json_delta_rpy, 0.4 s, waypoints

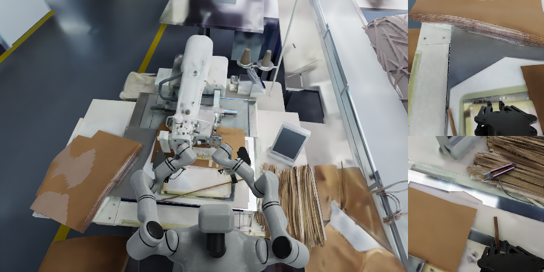R 391 -94 32, 8 -25 -96, -94 -33 0, 20. L 363 278 40, 3 39 -92, 100 -6 1, 21. Camera -147 42 1201, 57 3 -82, 8 -100 1

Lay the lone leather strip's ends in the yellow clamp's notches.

{"right": {"position": {"x": 2.7, "y": -7.0, "z": -14.3}, "rotation": {"roll": 0.0, "pitch": -0.2, "yaw": 0.1}, "grip": 0.34}, "left": {"position": {"x": 0.0, "y": 0.2, "z": 0.0}, "rotation": {"roll": 0.1, "pitch": -0.1, "yaw": 0.1}}}
